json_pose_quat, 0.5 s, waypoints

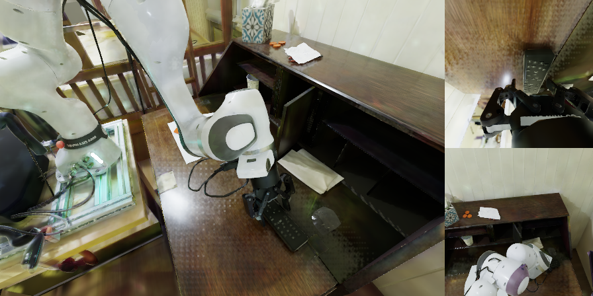R 430 -503 27, 0 -50 -86, 100 4 -2, 82. Camera 241 -650 523, 26 66 -71, 89 -44 -8
{"arm": {"position": [0.430, -0.503, 0.027], "rotation": [0.181, 0.667, 0.698, -0.189], "gripper": 0.082}}

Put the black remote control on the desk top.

{"arm": {"position": [0.436, -0.507, 0.019], "rotation": [0.188, 0.664, 0.701, -0.179]}}
